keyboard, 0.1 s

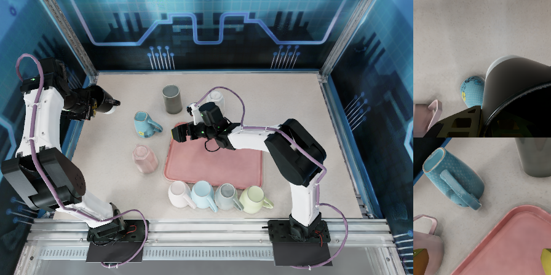R -95 759 475, -76 53 38, 64 48 60, 93. L -394 638 479, 4 91 41, 11 -41 90, 6. Camera 850, -1 87 50, 100 1 0

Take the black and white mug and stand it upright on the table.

R> a6 r1 w11 i3 e2 l2 L> a7 f9 s3 k3 q1 j1 x6
